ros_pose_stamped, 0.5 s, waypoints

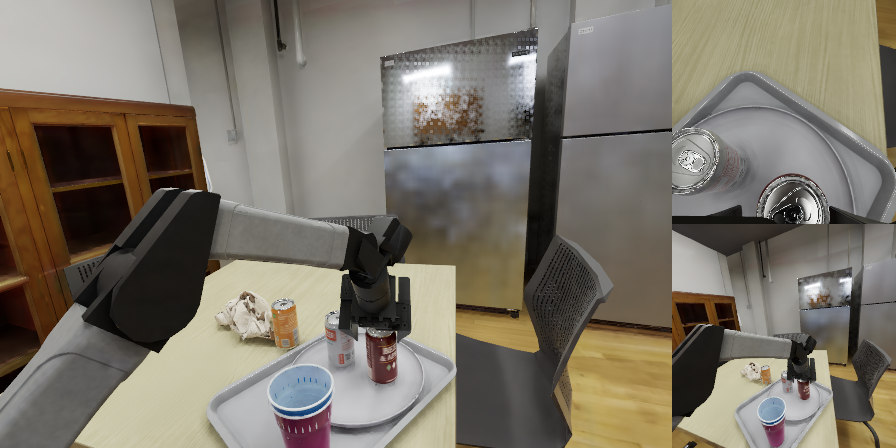R 519 -270 99, 67 4 -74, 4 -100 -2, 73. Camera -31 -349 452, 94 24 -23, 23 -97 -8
pose: {position: {x: 0.5187, y: -0.2696, z: 0.0989}, orientation: {x: -0.932, y: -0.016, z: -0.362, w: 0.015}}
gripper: {position: 0.0734}

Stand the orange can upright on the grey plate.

pose: {position: {x: 0.5216, y: -0.2381, z: 0.1889}, orientation: {x: -0.921, y: -0.025, z: -0.389, w: 0.002}}
gripper: {position: 0.0740}
